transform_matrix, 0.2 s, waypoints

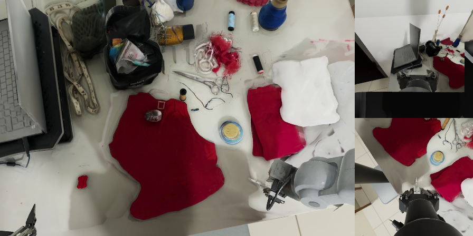R 243 -271 16, 10 14 -99, 83 -55 1, 27. L 292 337 208, 78 -20 -59, -26 -97 -1, 89. Camera 159 -9 1215, 25 -5 -97, -18 -98 0
right matrix: 0.545 0.833 0.100 0.243 0.821 -0.554 0.139 -0.271 0.172 0.006 -0.985 0.016; gripper: 0.027
left matrix: 0.570 -0.259 0.780 0.292 -0.159 -0.966 -0.205 0.337 0.806 -0.007 -0.591 0.208; gripper: 0.089

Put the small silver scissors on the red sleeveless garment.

right matrix: 0.548 0.830 0.100 0.244 0.818 -0.557 0.144 -0.271 0.176 0.003 -0.984 0.014; gripper: 0.026
